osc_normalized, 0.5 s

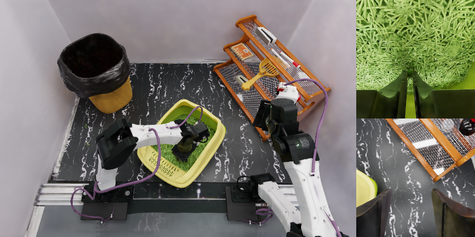R 221 -310 273, 83 -18 -53, -22 -98 0, 55. L 144 3 37, 8 -4 -100, -64 -77 -2, 9. Camera -185 3 956, 50 1 -86, 1 -100 -1

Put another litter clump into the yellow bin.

[0.000, 0.000, 0.000, 0.000, 0.000, 0.000, -0.29, -0.003, 0.000, -0.004, 0.005, 0.004, 0.000, 0.95]
